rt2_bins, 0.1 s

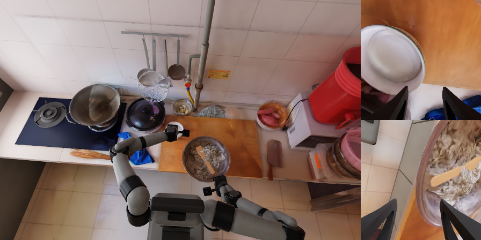R 192 -226 142, 44 16 -88, 83 30 47, 56. L 477 57 140, 16 1 -99, -99 1 -16, 42. Camera -82 -4 1343, 49 1 -87, 5 -100 2

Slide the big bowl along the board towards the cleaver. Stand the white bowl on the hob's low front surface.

0 128 128 128 128 128 128 98 128 126 128 128 128 128 135
